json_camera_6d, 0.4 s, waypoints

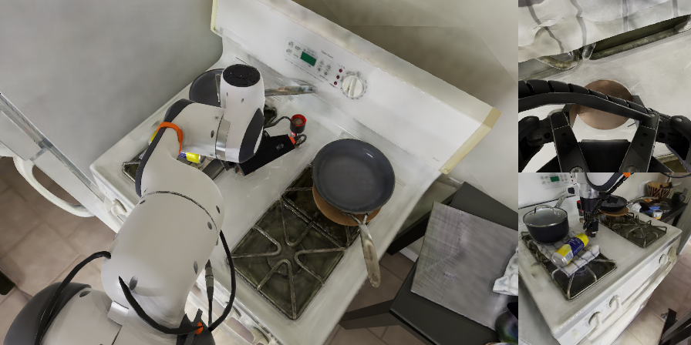R -37 -25 909, -2 45 89, 86 -46 24, 63. Camera 827, 1 -45 -89
{"arm": {"position": [-0.037, -0.025, 0.909], "rotation": [-0.518, -0.769, 0.375, 0.855, -0.458, 0.243], "gripper": 0.063}}

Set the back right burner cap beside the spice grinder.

{"arm": {"position": [-0.003, -0.036, 0.917], "rotation": [0.042, -0.889, 0.456, 0.999, 0.041, -0.014], "gripper": 0.023}}
